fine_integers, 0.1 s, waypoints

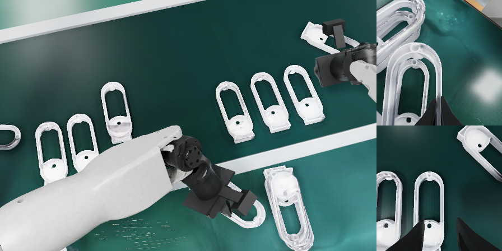R 639 -460 119, 52 0 -85, 1 -100 1, 36. L 371 -139 108, -41 -37 -83, -66 75 0, 5. Camera 166 -3 1008, 42 -11 -90, -25 -97 0
63947,-45977,11909,30214,200,8527,3554,37088,-13884,10764,9131,-24107,2821,547

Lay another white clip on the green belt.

63995,-45973,11998,30191,145,8533,3597,37206,-13769,11989,9106,-24109,2714,0
